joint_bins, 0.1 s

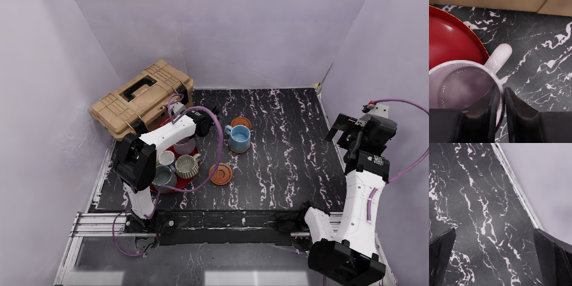R joints -27 50 53 -31 -1 0, 256 -435 252, 79 -39 -47, -45 -89 0, 91. L joints -35 107 83 -51 -52 -82, 381 169 126, 58 56 -60, 76 -63 14, 7. Camera -125 23 852, 51 2 -86, 0 -100 -3

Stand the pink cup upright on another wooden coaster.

128 128 128 128 128 128 254 128 129 139 125 130 135 0
